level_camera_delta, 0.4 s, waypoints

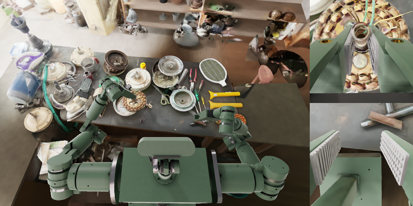R 251 1046 454, -15 95 27, 98 17 -6, 48. L -168 1061 640, 28 91 30, 74 -1 -68, 15. Camera 1238, -2 88 48, 100 2 0

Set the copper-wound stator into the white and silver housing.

R500500500500500500501 L435517522501476500485
